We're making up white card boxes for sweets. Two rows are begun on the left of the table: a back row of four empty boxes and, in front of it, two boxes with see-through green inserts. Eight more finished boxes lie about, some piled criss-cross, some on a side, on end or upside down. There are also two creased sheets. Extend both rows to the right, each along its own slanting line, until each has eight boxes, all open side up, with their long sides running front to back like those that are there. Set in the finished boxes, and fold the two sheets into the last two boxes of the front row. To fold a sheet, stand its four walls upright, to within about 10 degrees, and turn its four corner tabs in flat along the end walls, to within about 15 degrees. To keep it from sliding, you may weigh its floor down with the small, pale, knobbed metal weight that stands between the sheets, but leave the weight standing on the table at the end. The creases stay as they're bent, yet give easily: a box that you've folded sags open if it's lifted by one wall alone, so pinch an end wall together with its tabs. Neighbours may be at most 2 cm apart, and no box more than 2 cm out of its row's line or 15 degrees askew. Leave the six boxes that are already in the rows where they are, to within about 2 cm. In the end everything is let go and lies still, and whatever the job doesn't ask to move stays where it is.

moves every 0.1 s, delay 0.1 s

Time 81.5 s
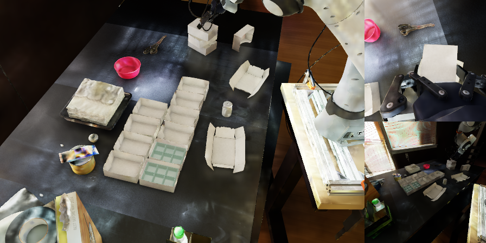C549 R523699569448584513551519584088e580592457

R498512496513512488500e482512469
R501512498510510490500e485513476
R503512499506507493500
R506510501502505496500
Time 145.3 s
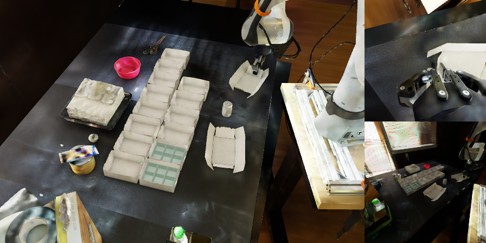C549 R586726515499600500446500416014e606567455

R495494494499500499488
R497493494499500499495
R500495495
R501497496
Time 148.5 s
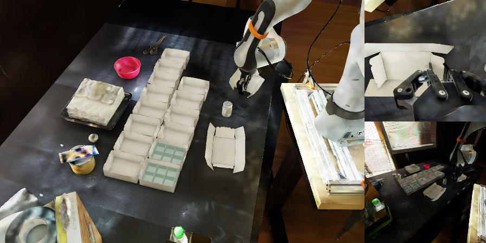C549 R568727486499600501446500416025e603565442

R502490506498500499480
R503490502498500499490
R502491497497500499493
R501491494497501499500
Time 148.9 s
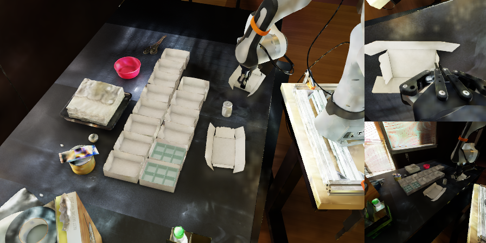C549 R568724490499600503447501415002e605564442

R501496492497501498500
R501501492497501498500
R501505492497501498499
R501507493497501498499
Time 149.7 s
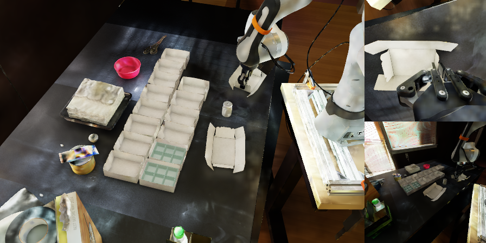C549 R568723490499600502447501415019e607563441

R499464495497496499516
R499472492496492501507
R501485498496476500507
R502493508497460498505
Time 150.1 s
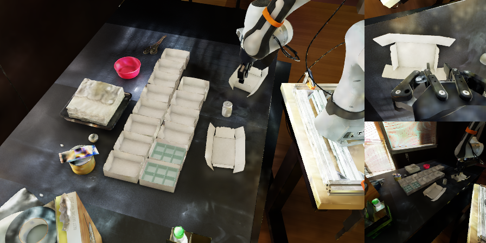C549 R567715491498600503453501412040e615559440

R501497519498446497507
R498498526498438497500
R495498531498433497507
R494500534499431496505
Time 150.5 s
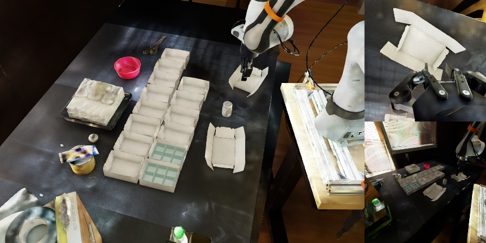C549 R567713496497600501503501400049e617558442

R494502534500431496507
R494504532500432496500
R495505525499446495500
R496505519499459495500
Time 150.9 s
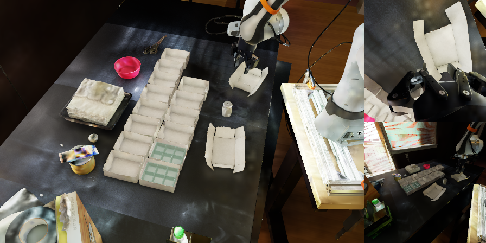C549 R566712505496600501565503424057e616559446

R498505512498475495500
R499505506498486496500
R500504503498493496500
R500504502498496496500
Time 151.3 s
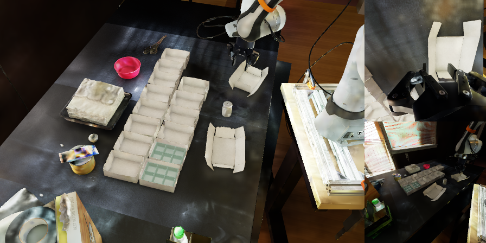C549 R565712509497600501583503444057e614561448

R500504501498497496500
R500504501498498496500
R500503502499498497500
R500502502
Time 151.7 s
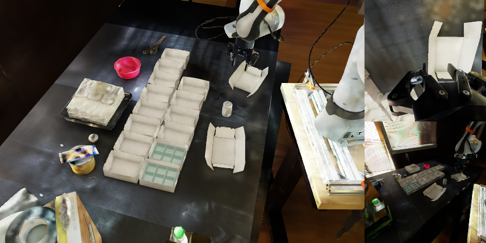C549 R565713509499600500584501446057e613561448

R501501501
hold
hold
hold
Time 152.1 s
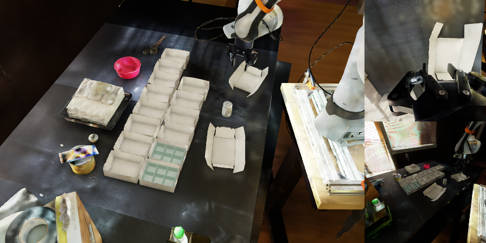C549 R565713509501600500585499447057e612562449

hold
R499501502
R498502505
R498508507
R497515507
R497532505
R497547503
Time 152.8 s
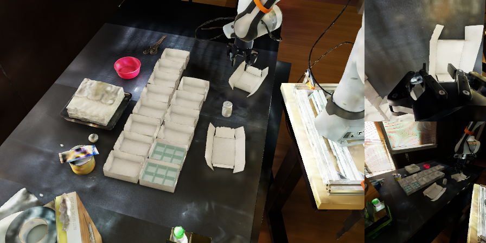C549 R565715510501600499584499446057e610563450

R497544504
R498537505
R497522506502499501490
R495509506502499502490
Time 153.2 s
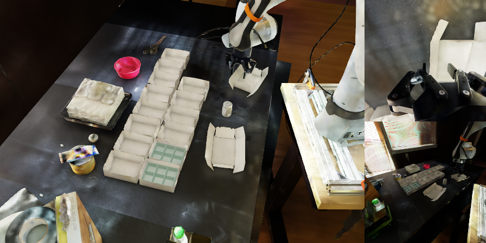C549 R565726510502600498584497446055e603568454

R495501506502499503475
R496497505502499503482
R500495502502499502469
R504494499502499502479
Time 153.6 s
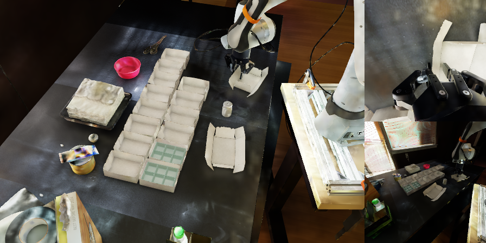C549 R565727511502600498585497447030e602570456

R507492497502499502476
R510492494502499502485
R510490494502499502488
R508488496502499502495
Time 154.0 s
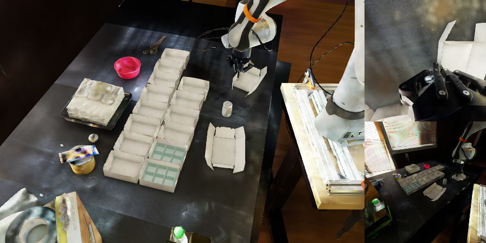C549 R565726511502600498584497446004e603569455

R506490497
R505493497
R505498497
R505501497
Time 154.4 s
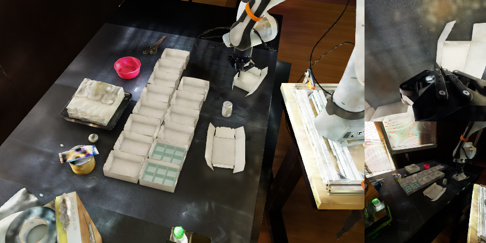C549 R566725510501600498584498446002e604568455

R504501497502498501535
R504501498502499501535
R503486498502499501531
R503472498502499501522
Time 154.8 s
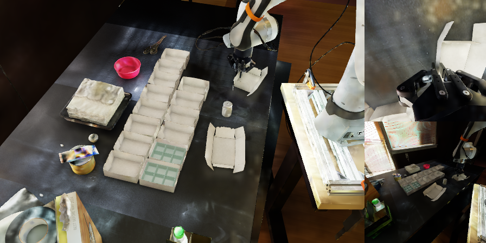C549 R566725510501600498584498446019e604568454

R504463497502499501515
R504458493501500502506
R517468482500501502509
R530479473499501502507
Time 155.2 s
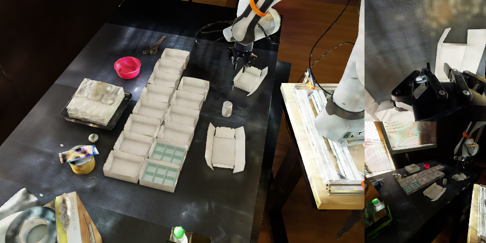C549 R566717512502600500585499448040e609564452

R549488461499501501512
R562492453499501501507
R554493456501501503507
R541492461501501505500
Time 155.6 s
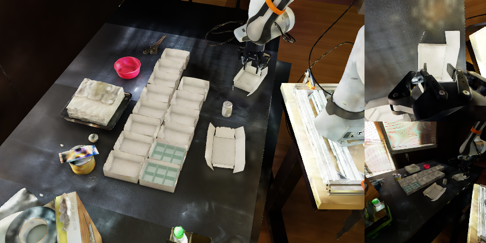C549 R580715505505600499585495448053e618559449

R521492472501501506500
R507492481501501505500
R499494489501501505500
R497496493502500504500
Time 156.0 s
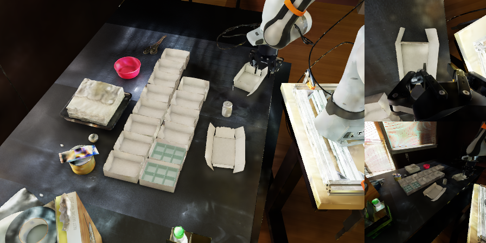C549 R588714498504600498585496447055e628556446

R497497495502500504500
R498498495502500503500
R498498495501501503500
R499498496
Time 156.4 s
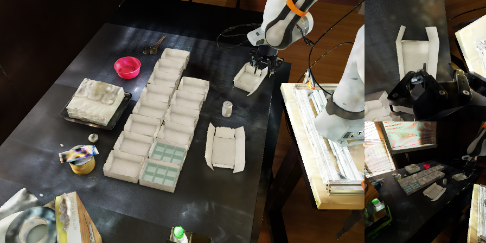C549 R588713497502600499585498448055e629556446

R499498498
hold
hold
hold
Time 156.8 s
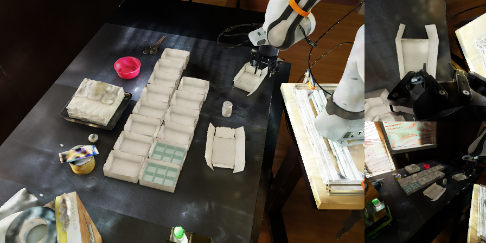C549 R588713496500600500585500447055e631555445

hold
hold
R499503502
R498504503
R498511503
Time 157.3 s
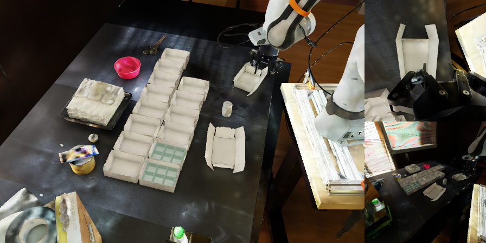C549 R588713496500600499584500446055e631555445

R498517504
R499534504
R500550504501498497500
R502548506501497496500
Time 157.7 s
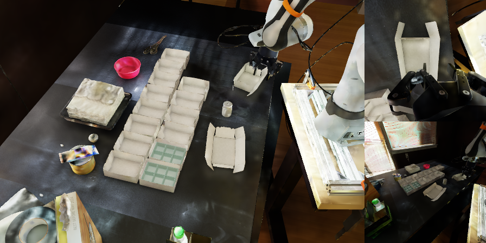C549 R586716496497600499583502444055e626557446

R503541507501497495500
R501527508500497497489
R498514507499497499489
R496506506499498500474
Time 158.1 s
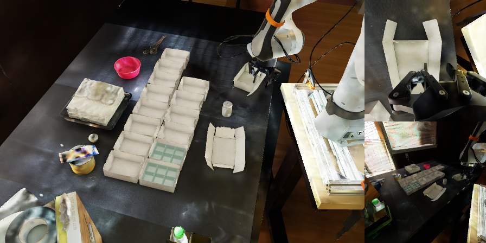C549 R588726496500600500583500444048e613562451

R495502505499498500482
R492500505499498500468
R490498506499498500478
R489496506499498500478
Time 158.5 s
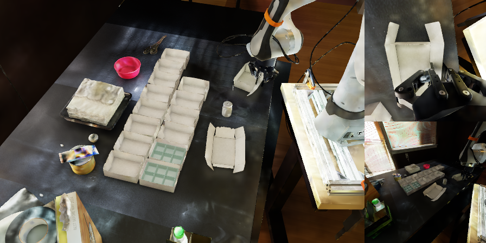C549 R587726498500600501583501445018e612562451

R490496504498498499487
R493496500497498499490
R494496498496498499500
R495498497496499499500
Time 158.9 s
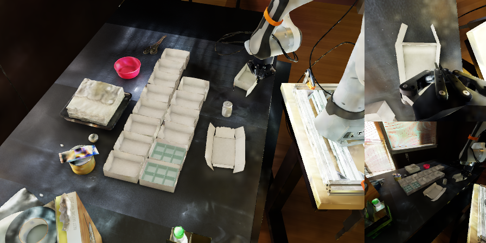C549 R585724500500600503584502445002e612562450

R496500497497499499500
R496504496497499499500
R496507496497499499499
R496506496497499499535
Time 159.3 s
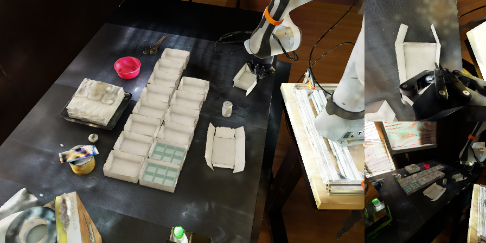C549 R585724500500600502584502445002e613562450

R497504497497499499535
R497487497497499499531
R498469498497499499522
R496465496497501500517
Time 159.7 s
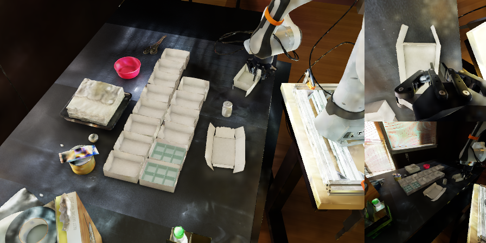C549 R585723500501600503584501446028e614561449

R495466492496504501508
R493478486496517501510
R491488485496529501507
R485496484497544500513
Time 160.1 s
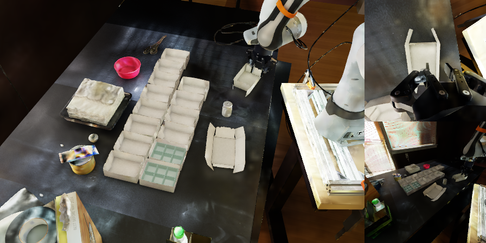C549 R583714501499600502578502438046e623557446

R481500485497555499508
R479502486497562499513
R477503489497566499507
R476504492498567498513
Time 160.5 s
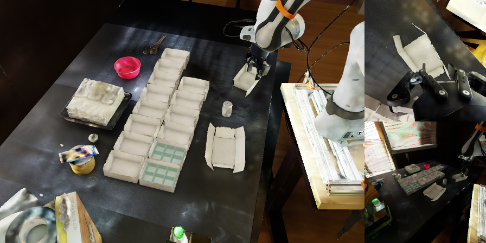C549 R577713496498600501533502406061e623557444

R476505495498568497508
R475506496498568497513
R475506496498568497507
R476506496498566497509
